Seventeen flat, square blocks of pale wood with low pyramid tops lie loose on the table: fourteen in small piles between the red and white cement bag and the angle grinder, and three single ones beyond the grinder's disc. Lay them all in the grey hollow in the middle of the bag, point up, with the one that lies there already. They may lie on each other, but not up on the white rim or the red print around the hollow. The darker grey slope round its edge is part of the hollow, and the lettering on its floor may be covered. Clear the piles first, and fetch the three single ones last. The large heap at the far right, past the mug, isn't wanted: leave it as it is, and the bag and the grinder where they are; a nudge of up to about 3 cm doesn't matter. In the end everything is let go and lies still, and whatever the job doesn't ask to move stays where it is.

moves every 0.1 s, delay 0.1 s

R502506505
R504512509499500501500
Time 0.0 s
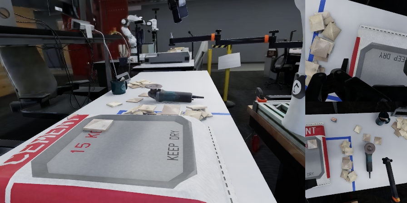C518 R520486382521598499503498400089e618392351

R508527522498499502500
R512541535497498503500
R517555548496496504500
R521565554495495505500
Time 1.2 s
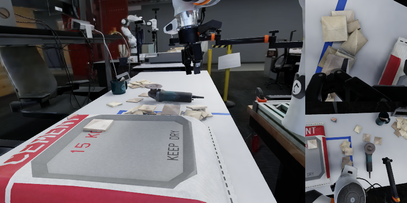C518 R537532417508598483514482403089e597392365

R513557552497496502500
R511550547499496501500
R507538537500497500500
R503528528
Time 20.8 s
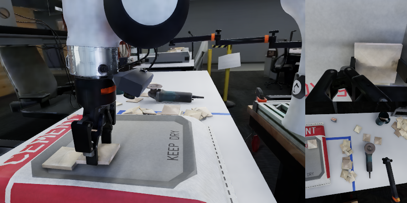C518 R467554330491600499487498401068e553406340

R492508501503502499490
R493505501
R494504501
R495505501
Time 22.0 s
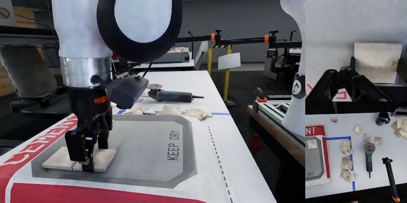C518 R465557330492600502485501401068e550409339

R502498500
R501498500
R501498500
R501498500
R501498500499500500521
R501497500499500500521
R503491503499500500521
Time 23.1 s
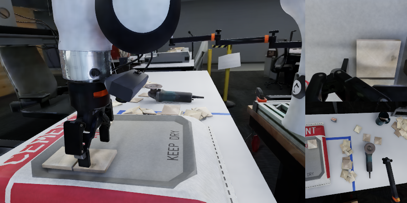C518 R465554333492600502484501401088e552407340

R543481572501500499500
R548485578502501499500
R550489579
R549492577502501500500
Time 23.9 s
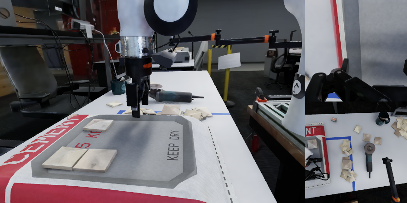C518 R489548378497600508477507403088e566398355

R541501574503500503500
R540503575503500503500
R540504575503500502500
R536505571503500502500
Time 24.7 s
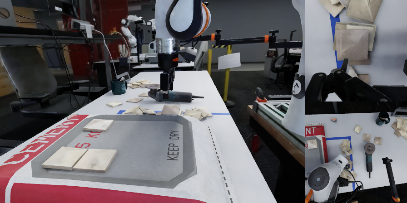C518 R512549420498599512473511404088e571397367

R507512526502498502500
R499510516502498502500
R495509510502498502500
R493508508502499502500
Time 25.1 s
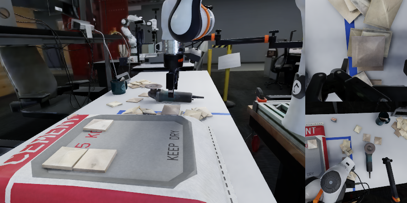C518 R517550426499599512473511405088e571398369

R493507507502499502500
R493506507502499502500
R493506507502499503500
R495505506
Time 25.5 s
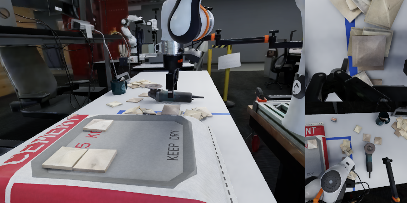C518 R516551427498599513473512405088e570398369

R498504505
R499502503
hold
hold
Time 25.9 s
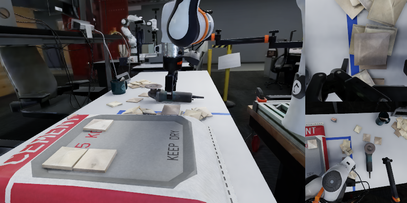C518 R515552428496599514473513404088e567399370

hold
hold
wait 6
R501506500
R501513501
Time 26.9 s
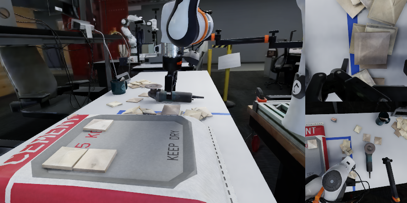C518 R515552429496599514473513404088e567400370

R500528503
R501543505500499499500
R501550506
R500551508
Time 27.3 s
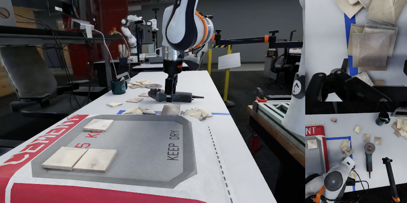C518 R515557428495599513473511404088e564402373

R498542508
R497533507
R496521506
R496513505
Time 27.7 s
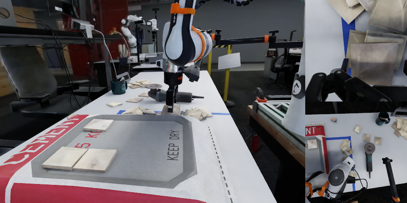C518 R516567429496599513474512404088e557408378

R497508504
R497506503
R498505502
R499506502
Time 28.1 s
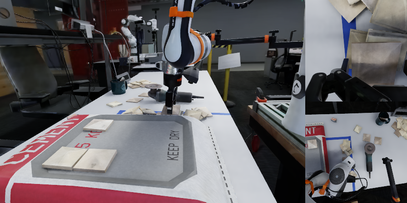C518 R515569430496599513474512404088e555409379

R499506502
R499505502
R500503501
hold
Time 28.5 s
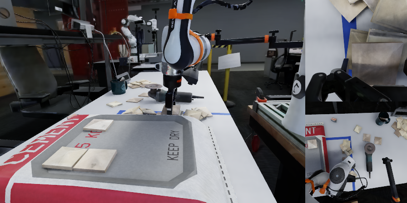C518 R515570430496599514474512404088e554410380

hold
hold
hold
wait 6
R500498499500500500460
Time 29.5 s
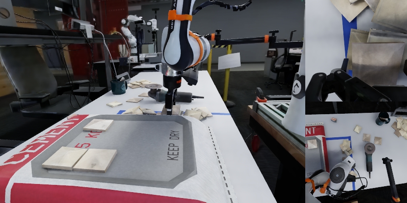C518 R515570430496599514474512404088e554411380

R500498499500500500460
R500498499500500500462
R500498499500500500471
R500499499500500500474
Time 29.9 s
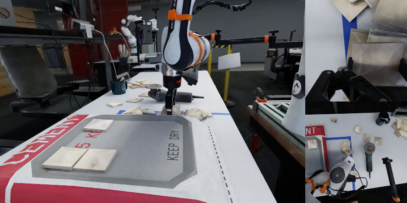C518 R515570430496599514474512404074e554411380

R501499499500500500474
R501500499500500500474
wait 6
R500494499
R499488499
R498475494
R498463489
R494453471498499499490
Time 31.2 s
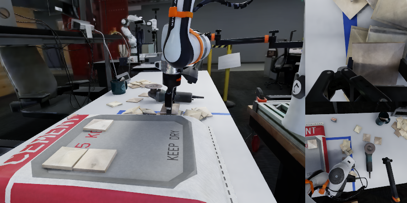C518 R514567430495599515475513404074e556408378

R491446455496500499490
R486448436495500499490
R484453424495500499490
R484463417495499498490
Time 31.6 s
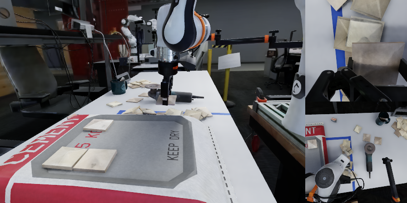C518 R509554419495599513477511403074e565400368

R485471415495499498490
R485479417495499498490
R483485419496500498490
R481491420496500498490
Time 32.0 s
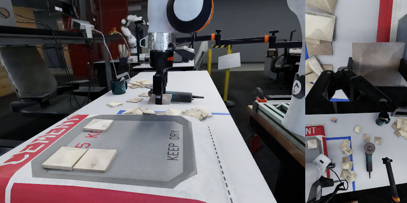C518 R502545392494600507480505402074e576394360

R480496419496500497490
R479501419496500497490
R477505419496500497490
R474509420497500497490
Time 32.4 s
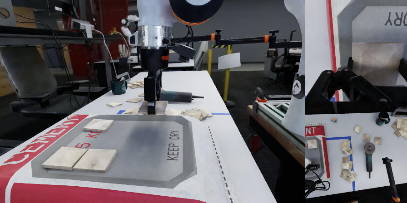C518 R497544366493600502484501401074e577394355

R471515421497500496490
R471522427498501496490
R471528432499501496490
R475533446500502496490
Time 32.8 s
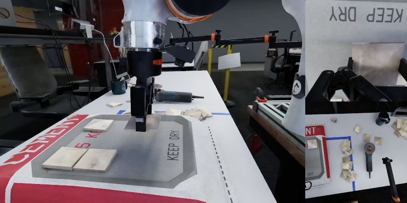C518 R491545342493600497487496401074e573395349

R477536456500502496490
R480534473500503497490
R482531484501503499490
R485524493501503499490
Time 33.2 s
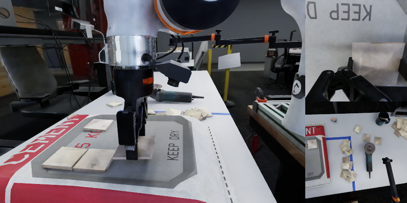C518 R487552329496600496488496401074e564399344

R488517497501503499490
R490511497501503500490
R490508498500503500490
R491507498500503500490
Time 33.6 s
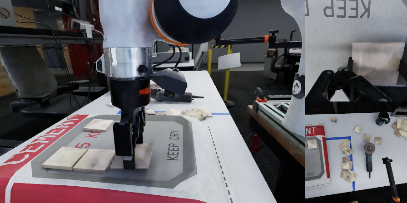C518 R486555328496600497488496401074e560402342

R492507498500503500490
R493507498
R495506499
R497504500
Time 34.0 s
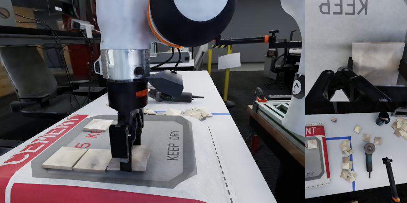C518 R485556327496600497486496401074e559402342

R499502501
R500499501
R500498501
R501497501
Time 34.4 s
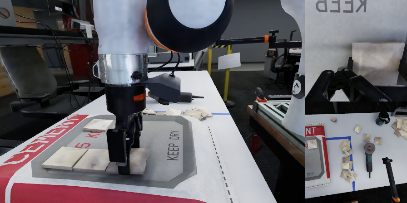C518 R484557327496600497485496401074e557403341

R501497501
R501498501
R501498500
R501498500
R501498500
R501498500
R501497500500500500515
R501497500500500500515
R501491505500500500515
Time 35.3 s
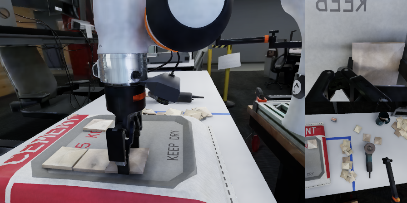C518 R484557327496600497485496401077e558403341

R501486510501500499508
R498481531500501497500
R497477552500501495500
R493478575500502492500
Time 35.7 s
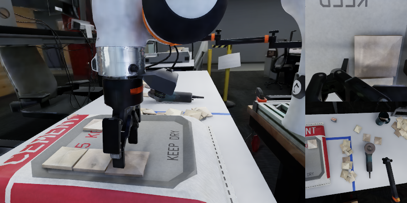C518 R482554330495600496483495402088e559402343

R489480589499502490500
R487486593499502488500
R485491593498503487500
R484497591497503486500
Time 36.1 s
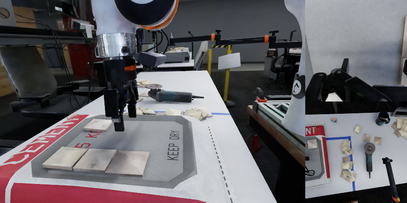C518 R479547356503600495478496403088e561401351

R482503590497503486500
R480509590497503485500
R478513591497504484500
R477516591497504484500
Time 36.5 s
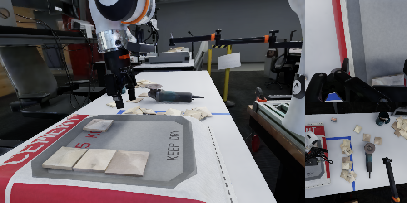C518 R476544383514599492471496404088e555404360

R475518592497504484500
R475519593497503485500
R475520594497503485500
R476522590497502486500
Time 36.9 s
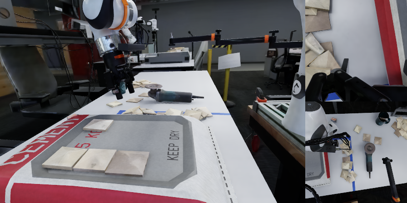C518 R472545410525596488464498407088e544416369

R476523587498502487500
R478525574498501489500
R480525563499499491500
R484525544499498493500
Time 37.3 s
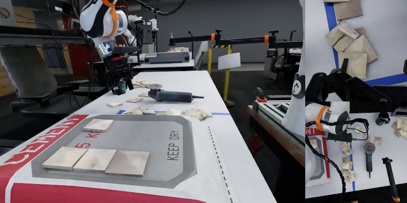C518 R468548435534593484459499409088e534434382

R487524530499498495500
R490518515500497496500
R492513506500497497500
R494507501499497497500
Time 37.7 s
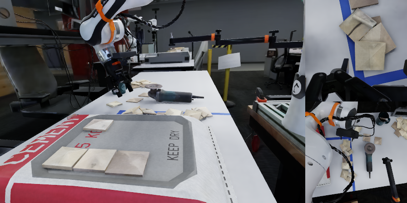C518 R465553444537592484459500409088e531449389

R496504500499497497500
R498504500499498498500
R499505500
R500506501
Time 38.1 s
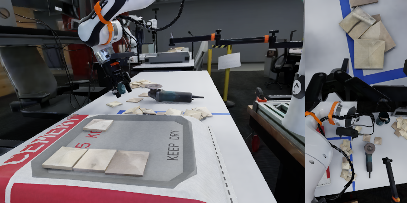C518 R464554444538591483459500409088e530452389

R499504501
hold
hold
R499498499
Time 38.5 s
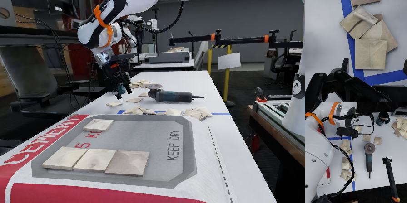C518 R464555445539590484461500408088e530455390

R500497499
R501498499
R501499498
R501499498
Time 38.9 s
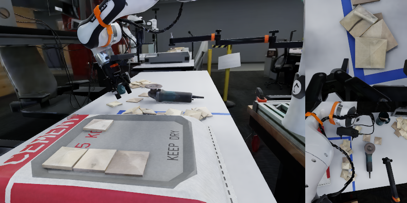C518 R464555445539591484461500408088e530455390

R501499498
R502499499
R502499499
R502499499
R502499499
R503506498
R505513497
R507528496501500500500
R508541496
R507545497
